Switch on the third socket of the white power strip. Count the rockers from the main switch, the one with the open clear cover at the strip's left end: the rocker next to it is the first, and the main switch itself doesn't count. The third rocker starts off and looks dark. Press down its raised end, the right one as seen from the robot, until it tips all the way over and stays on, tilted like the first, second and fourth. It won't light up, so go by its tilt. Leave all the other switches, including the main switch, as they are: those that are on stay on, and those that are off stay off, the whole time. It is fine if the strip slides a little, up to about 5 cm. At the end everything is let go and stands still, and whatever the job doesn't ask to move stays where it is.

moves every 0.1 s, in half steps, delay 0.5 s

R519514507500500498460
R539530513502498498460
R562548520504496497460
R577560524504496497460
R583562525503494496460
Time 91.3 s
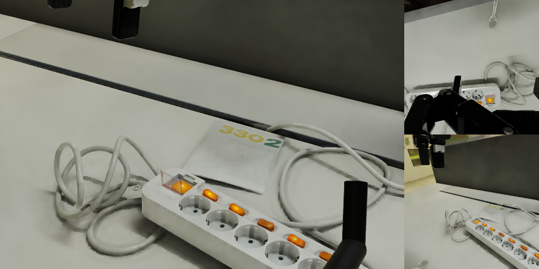C532 R476546371487598489428498569088e411439292

R585564527503494496460
R587564532503494494464
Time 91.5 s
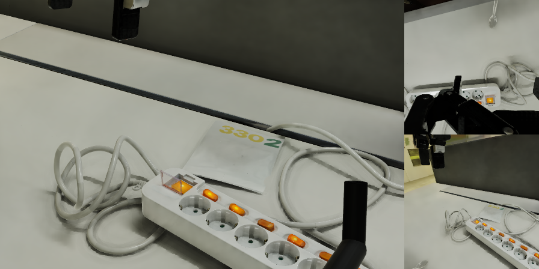C532 R477546372487599490428498569071e412439293

R583560531505494495480
R581562531505494495493
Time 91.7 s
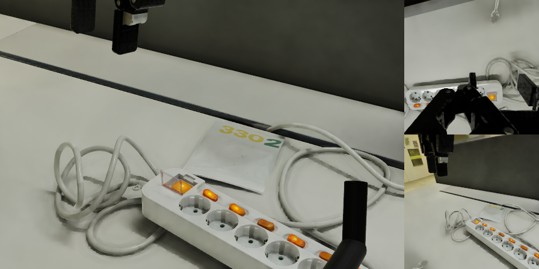C532 R481550373488599491428498569047e414440296

R579564529504494497500
R575562528506494497500
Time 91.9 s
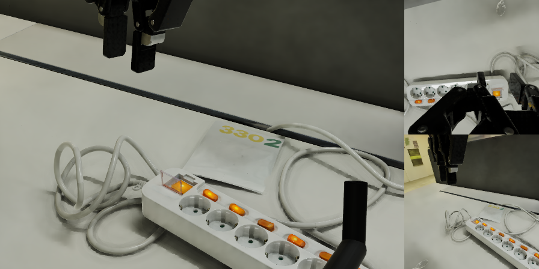C532 R486555374489599491427498568021e417440300

R573566530506494497500
R571570531508496497500
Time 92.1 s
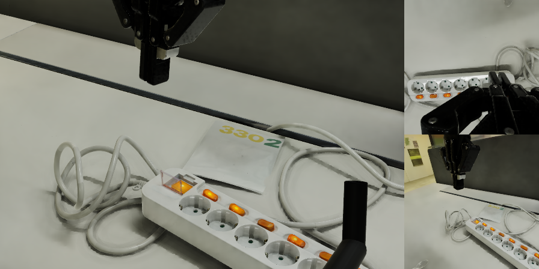C532 R492560376491599492426499568000e421442305

R567570531508496499500
R565574529508496499500
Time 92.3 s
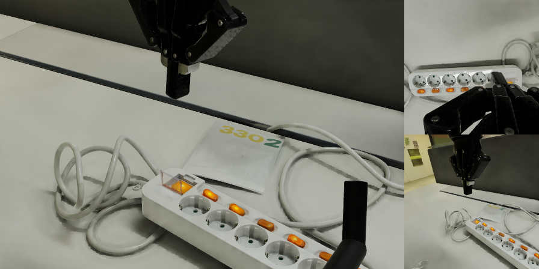C532 R497565377493599492425500567000e425443309

R565578529508496497500
R563576528508496497500
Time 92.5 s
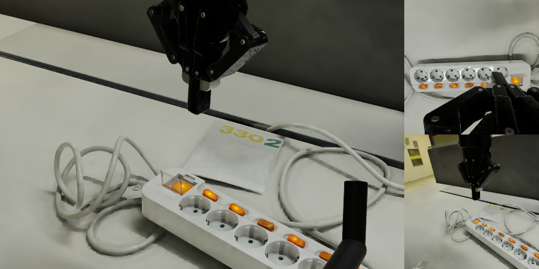C532 R501570379494600493424501566000e428445313

R555578527506496497500
R547572524506496499500
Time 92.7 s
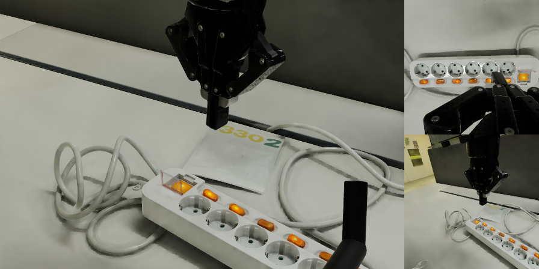C532 R506575380495600494424501565000e432448317

R539562523506496499500
R533552523508496499500
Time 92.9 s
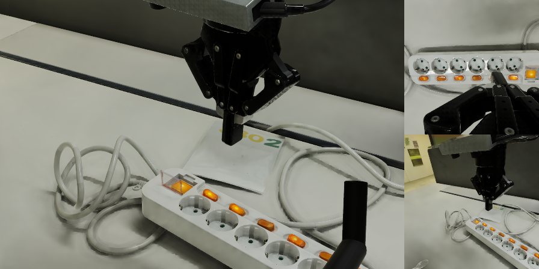C532 R510581381496600495423501564000e435451321

R527540522508496499500
R522532519508498499500
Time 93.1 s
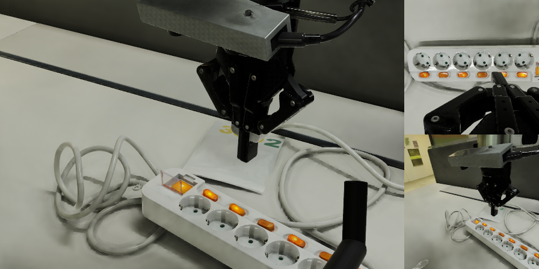C532 R513587382498600495423501564000e439454324

R518524516508498499500
R514520516506498501500
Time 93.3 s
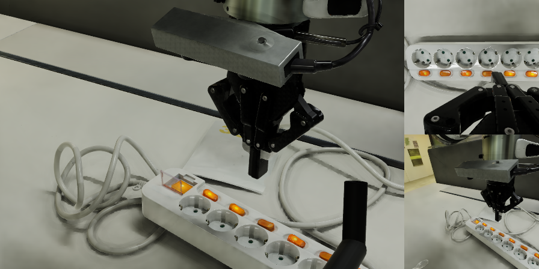C532 R516592383498600495422502563000e442457327

R512518514506498501500
R512518514506498501500
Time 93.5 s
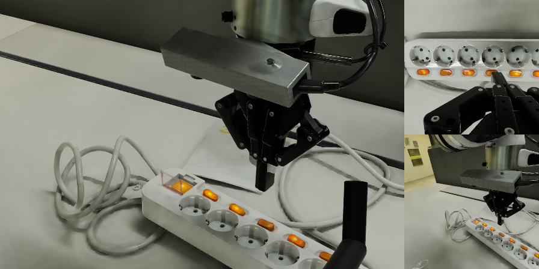C532 R518596384499600496422502563000e444459329

R514518514508498501500
R512516514508498501500
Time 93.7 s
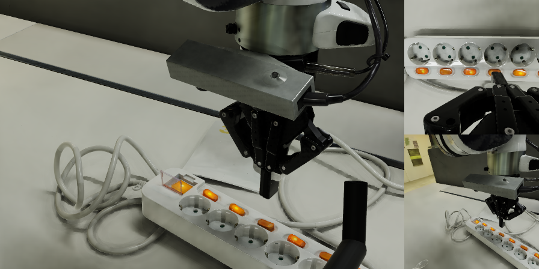C532 R519598384500600497422502562000e445460330

R512512514506498501500
R511506511
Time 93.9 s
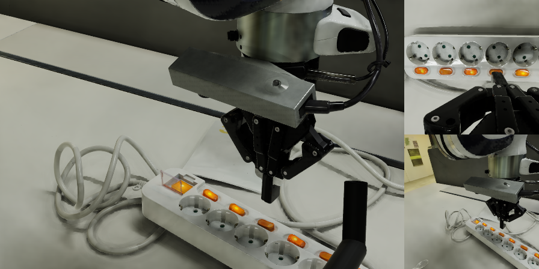C532 R519600384500600497422502562000e446461331

R508502513
R507500511
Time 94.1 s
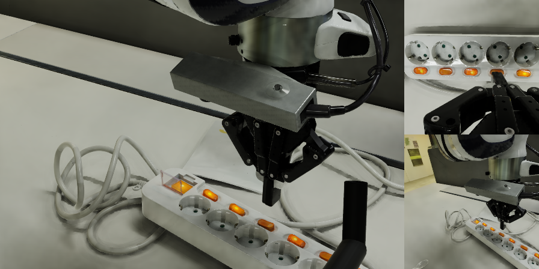C532 R519601384500600497422502562000e446462331

R507500511
R507500511
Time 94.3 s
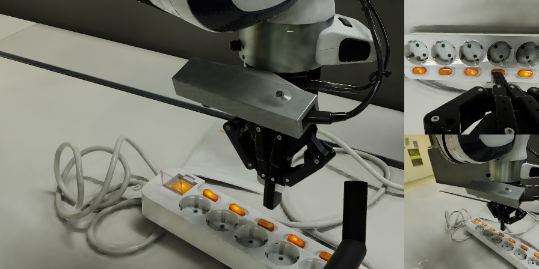C532 R520602384500600497421502562000e447463331

R505500509
R505500507
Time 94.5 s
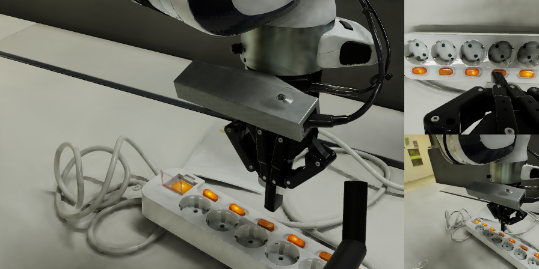C532 R520602385500600497421502562000e447463332

hold
hold
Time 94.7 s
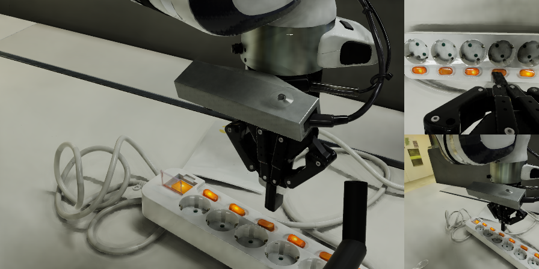C532 R520602385500600497421502562000e447463332

hold
hold
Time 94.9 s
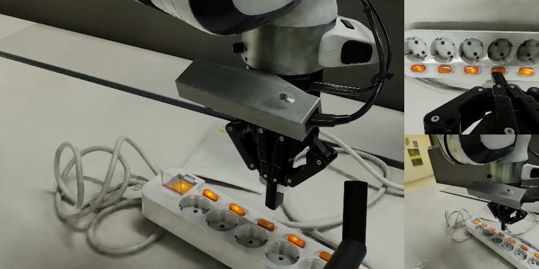C532 R521602386500600499421501561000e447463331

hold
hold
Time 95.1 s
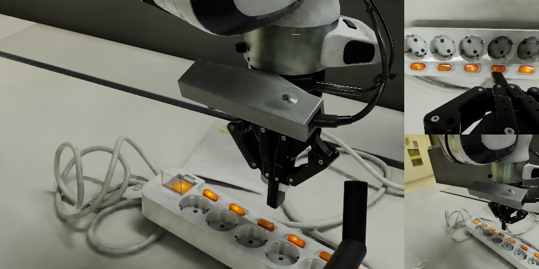C532 R521602386500600499421500561000e448463331

hold
R500512500
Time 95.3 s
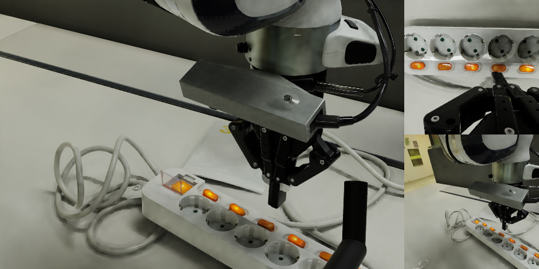C532 R521602386500600500421500561000e448464332

R500524502
R500536502
R502540502
R502534502
R504528503
R504522503
R504518503
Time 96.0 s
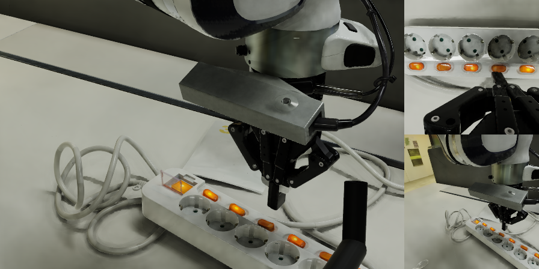C532 R521604386500600500421500561000e448465332

R502518502
R502518502
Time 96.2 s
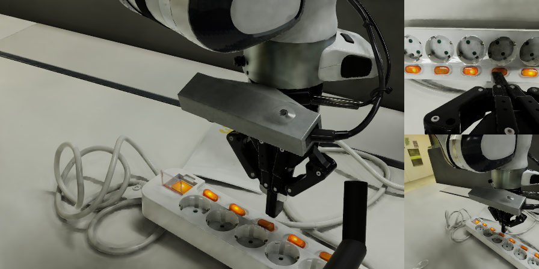C532 R521607386500600499421500561000e449466333

R502514500
R500512500
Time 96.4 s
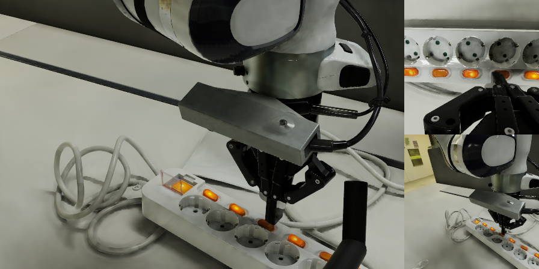C532 R521609386500600499421500561000e450467334

R500510500
R498508500
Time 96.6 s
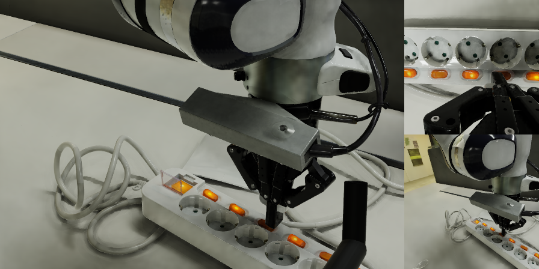C532 R521611387500600499421500561000e451468334

R498508500
R498508500
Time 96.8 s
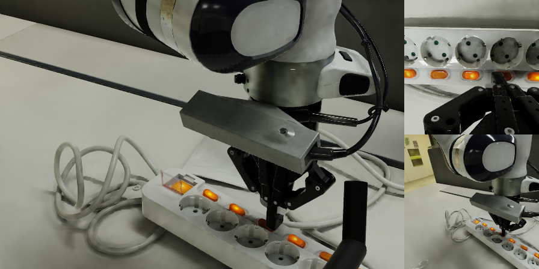C532 R521611387500600499421500561000e451468335

R498508500
R498508500
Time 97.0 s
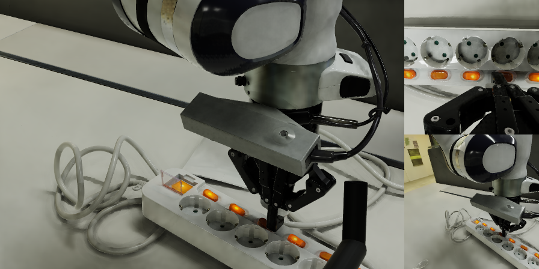C532 R521611387500600499421500561000e451469335

R498508500
R498508500
R498508500
R498508500
R498508500
R498490500
R498472500
R498444500
R498416500
R496390497500500500540
R493370493498500502540
R490372487498500502540
R488380480496500501540
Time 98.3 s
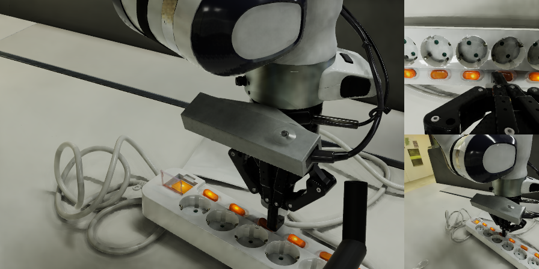C532 R522611387500600500421500561000e451468335

R489404478496500499540
R487426476494500499540
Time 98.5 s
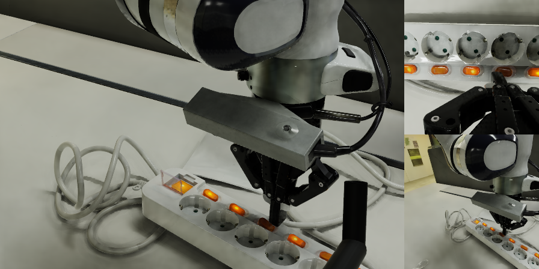C532 R522608388500600501421500561002e450467334

R485448474494500499536
R486462472492500499523
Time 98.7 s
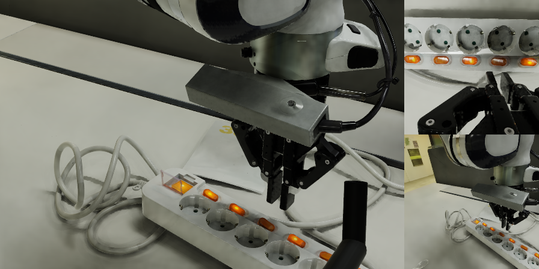C532 R523600389500600502421499561027e448464332

R486466472492500499511
R486468472492500499500
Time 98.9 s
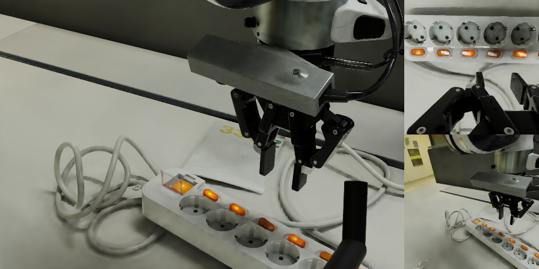C532 R523594390499600503421498561052e447461330

R488468472492500497500
R488468472492500497500
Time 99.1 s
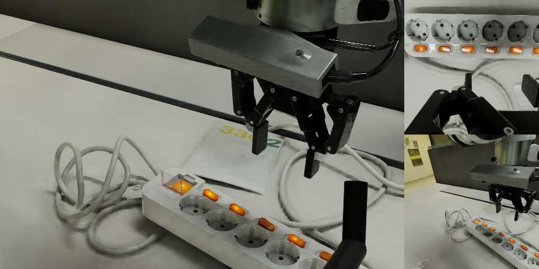C532 R523592390499600503421497561077e446460329

R489468476494500497500
R488472484
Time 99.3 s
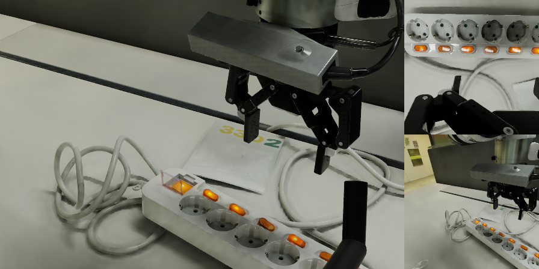C532 R523591390499600503421497561088e446460328

R491480493
R494492497
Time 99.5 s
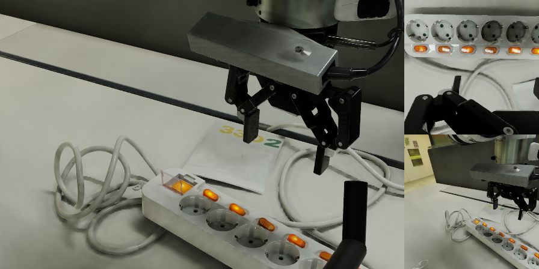C532 R523591390499600502421498561088e445460328

R500502502
R504508503
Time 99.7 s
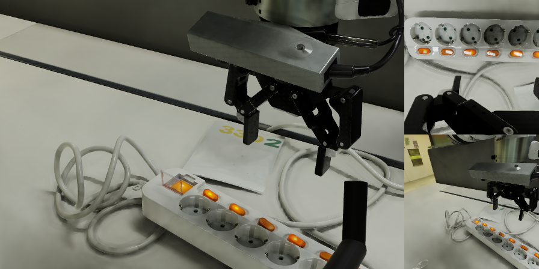C532 R522590388499600500420499560088e444459327

R508508503
R507508505
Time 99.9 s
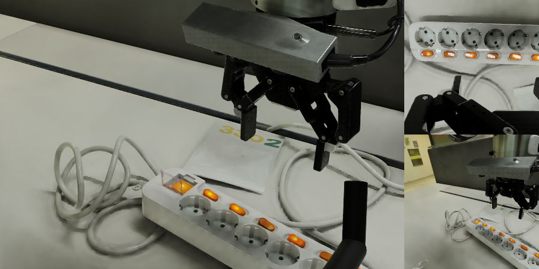C532 R521587387500600500420500561088e443457326

R507506505
R507506505
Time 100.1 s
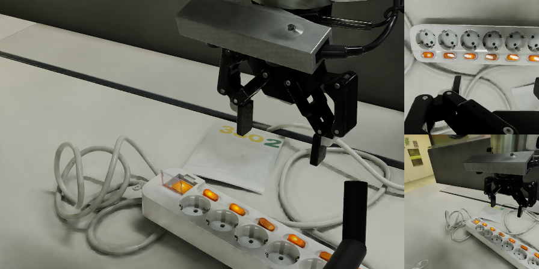C532 R520586386500600500421500561088e442456326

R507506505
R507506505
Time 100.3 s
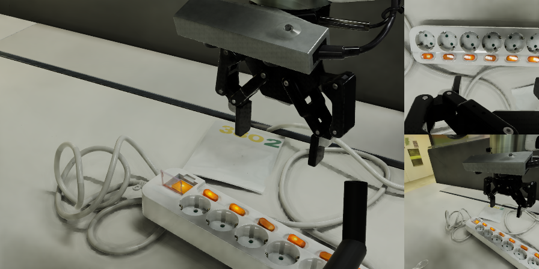C532 R520587386500600500421500561088e442456326

R507506505
R509504507
R509502507
R507500505
R504500503
hold
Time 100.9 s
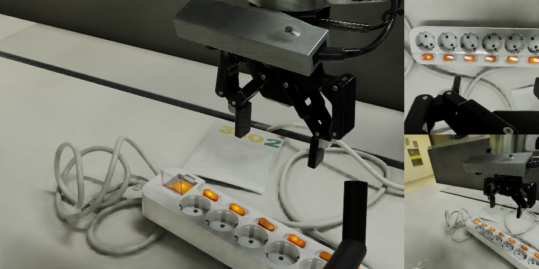C532 R520587386499600499421500561088e442456326

hold
hold
